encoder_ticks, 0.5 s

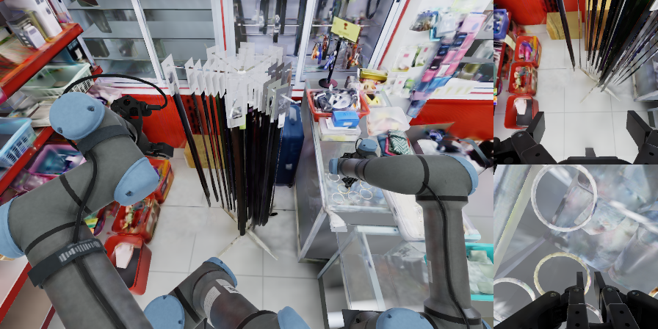R joints -90 -150 -78 -44 91 -31, 714 -439 15, -5 0 -100, 50 -87 -3, 14. L joints -45 -53 -110 -84 71 41, 372 370 632, 49 3 -87, -1 -100 -4, 87. Camera -64 76 1142, 63 4 -78, 5 -100 -1
1025,337,1159,1542,3078,1696,14,1533,1442,798,1096,2857,2517,87

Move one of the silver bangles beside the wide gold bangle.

1034,367,1165,1505,3080,1705,15,1533,1442,798,1096,2857,2517,88
